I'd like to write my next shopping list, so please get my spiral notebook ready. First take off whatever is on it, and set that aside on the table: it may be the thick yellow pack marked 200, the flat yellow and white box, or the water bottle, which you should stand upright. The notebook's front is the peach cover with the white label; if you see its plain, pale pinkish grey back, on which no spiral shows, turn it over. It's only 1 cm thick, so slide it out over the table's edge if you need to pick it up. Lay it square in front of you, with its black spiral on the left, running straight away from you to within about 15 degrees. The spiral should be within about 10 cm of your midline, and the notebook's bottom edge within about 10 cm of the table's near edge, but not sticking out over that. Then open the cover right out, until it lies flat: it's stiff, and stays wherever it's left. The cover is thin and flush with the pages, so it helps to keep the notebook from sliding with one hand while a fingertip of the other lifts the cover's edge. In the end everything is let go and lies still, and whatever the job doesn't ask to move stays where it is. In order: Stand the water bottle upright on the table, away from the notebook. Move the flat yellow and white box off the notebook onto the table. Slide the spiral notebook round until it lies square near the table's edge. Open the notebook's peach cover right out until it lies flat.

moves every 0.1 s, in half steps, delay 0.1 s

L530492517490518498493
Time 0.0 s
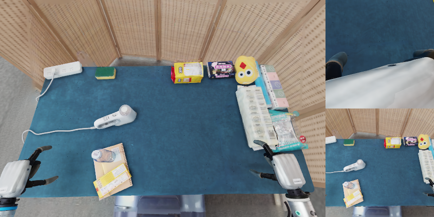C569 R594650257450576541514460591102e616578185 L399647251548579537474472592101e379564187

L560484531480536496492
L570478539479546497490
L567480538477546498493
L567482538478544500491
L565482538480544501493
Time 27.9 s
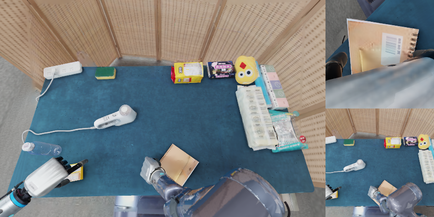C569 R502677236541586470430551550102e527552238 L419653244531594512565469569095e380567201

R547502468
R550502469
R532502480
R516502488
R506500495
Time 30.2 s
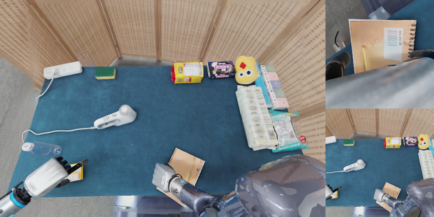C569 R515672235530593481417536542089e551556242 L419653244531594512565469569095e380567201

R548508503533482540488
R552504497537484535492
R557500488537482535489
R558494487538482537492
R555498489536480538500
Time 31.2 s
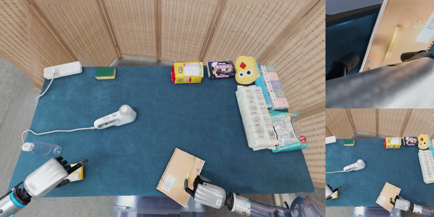C569 R539679231470588537407464510067e595598217 L419653244531594512565469569095e380567201

R495490504
R497492504
R497492504
R497492504
R499496503
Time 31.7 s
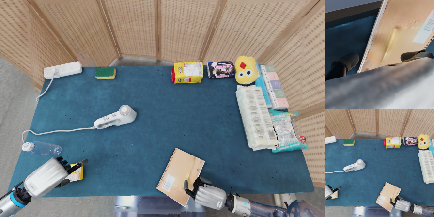C569 R539678231468587538408462510067e595601214 L419653244531594512565469569095e380567201

hold
hold
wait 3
R495512498
R489526496
R480520505
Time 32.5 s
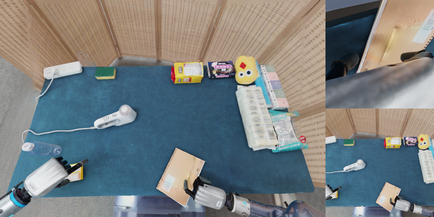C569 R537681231468587538408462510067e593602215 L419653244531594512565469569095e380567201

R476506518
R476500538
R477500549
R473500555
R471500554
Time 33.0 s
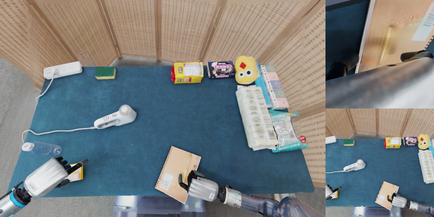C569 R532681240468587538408462510067e590603217 L419653244531594512565469569095e380567201

R468500553
R465500552
R464500549
R461500548
R459500544
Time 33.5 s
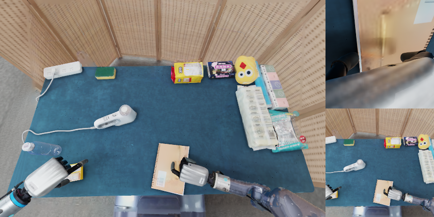C569 R524681252468587538408462510067e584602222 L419653244531594512565469569095e380567201

R458500542
R475500526
R491500509
R498500501
hold
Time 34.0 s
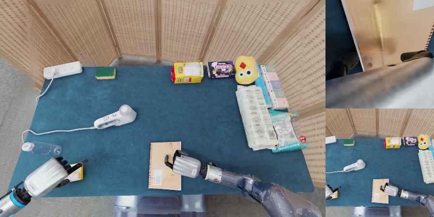C569 R519681257468587538408462510067e581602225 L419653244531594512565469569095e380567201

R501500488499502498500
R504500476
R503500474
R504502476500502500500
R495502485
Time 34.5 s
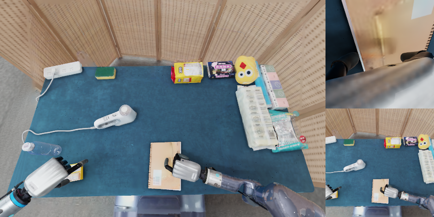C569 R519681253469587539408462511067e582601225 L419653244531594512565469569095e380567201

R488502493
R487494500
R487486502
R490478503
R491476504
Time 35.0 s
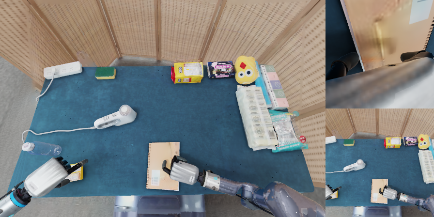C569 R516679252469587538408462511067e582599226 L419653244531594512565469569095e380567201

R491470504
R491464504
R499480503
R508498503
R507520501
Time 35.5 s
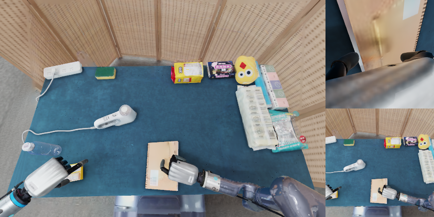C569 R515673252469587539408462511067e583595229 L419653244531594512565469569095e380567201

R502534499
R498524496
R498508496
hold
hold
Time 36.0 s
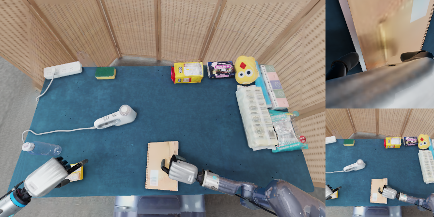C569 R515678252469587539408462511067e582597228 L419653244531594512565469569095e380567201

hold
R490502489
R480502481
R473474486
R472444498
R464422508
R452416507
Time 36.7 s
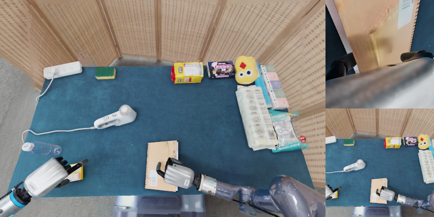C569 R508669249469587538408462511067e582591232 L419653244531594512565469569095e380567201

R437420508497502499500
R427426509496502497500
R415438508495502494500
R408448507494504492500
R402470505490504489500
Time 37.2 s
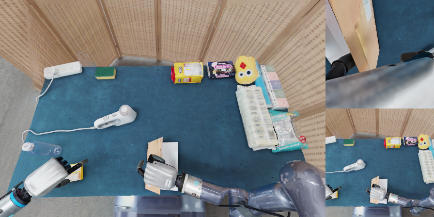C569 R486651252475590536407468516066e572577240 L419653244531594512565469569096e380567201

R398488505488504488500
R398514500488504488500
R399532498488504488500
R411556499489504487505
R415566499489504487505
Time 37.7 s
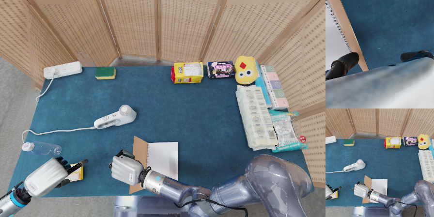C569 R463659254487595528405480523066e552578243 L419653244531594512565469569096e380567201

R431580495487504486500
R440582496487504486500
R460582495489502487500
R471576494490502489500
R484558494492502493505
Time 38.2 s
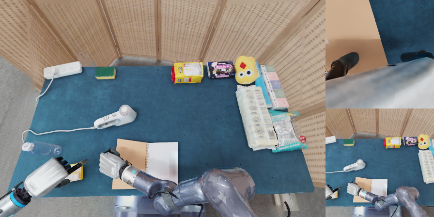C569 R452677254498598520404492528066e538586239 L419653244531594512565469569096e380567201

R490538494495502494505
R494518496
R496504497
hold
hold
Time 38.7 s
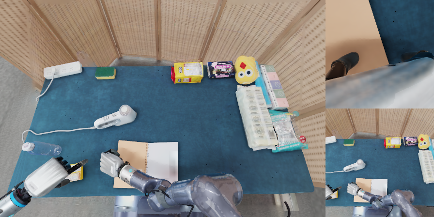C569 R451682254500598518404495529067e536588238 L419653244531594512565469569096e380567201

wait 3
R510470497
R521442499
R553438508504502505509
R580450510506502508509
R605468505505502506513
R610468507508504507511
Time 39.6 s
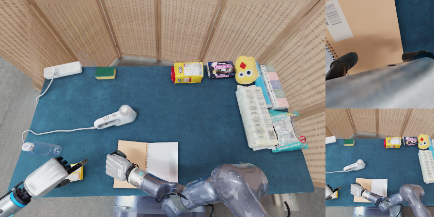C569 R466670252497598520404491528075e548580242 L419653244531594512565469569096e380567201

R614470505508504507515
R613470503508504507511
R613470503509504509514
R612470502509502509511
R612470502510502506507
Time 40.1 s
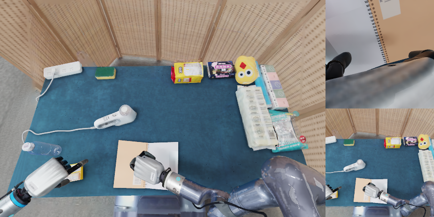C569 R493662252490596526406482529094e572576240 L419653244531594512565469569096e380567201

R614468501510502506500
R613470499508502507500
R613470499508502507500
R569482500506502504500
R525494501
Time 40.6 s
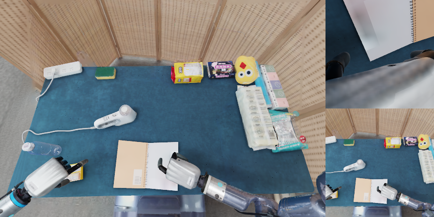C569 R518656251485593532408475529095e589570234 L419653244531594512565469569096e380567201

hold
hold
hold
hold
hold
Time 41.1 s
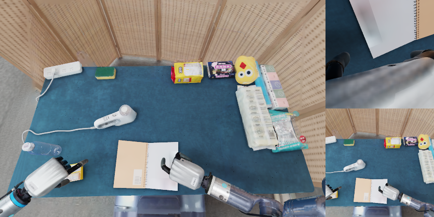C569 R518655251484593533408475529095e591570233 L419653244531594512565469569096e380567201

hold
hold
hold
hold
hold
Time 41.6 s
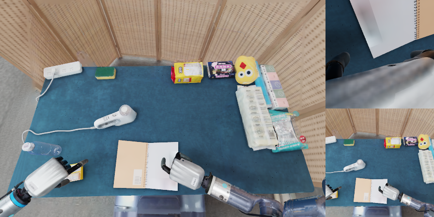C569 R518655251485593533408475529095e591570233 L419653244531594512565469569096e380567201

hold
hold
hold
hold
hold
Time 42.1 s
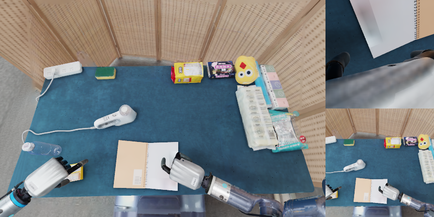C569 R518655251485593533408475529095e591570233 L419653244531594512565469569096e380567201

done
